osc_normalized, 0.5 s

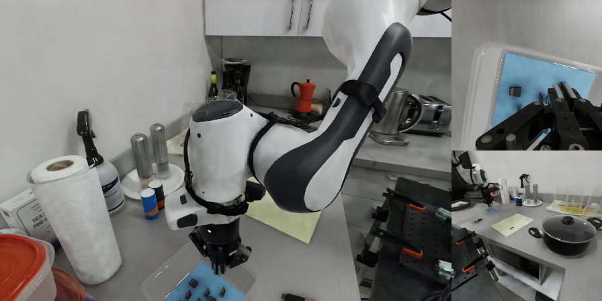R 447 431 67, 0 0 -100, -97 -24 0, 6. Camera 259 645 495, 56 -69 -47, -77 -63 1

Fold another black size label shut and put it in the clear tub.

[-0.003, 0.008, -0.098, 0.000, 0.000, 0.000, 1.00]
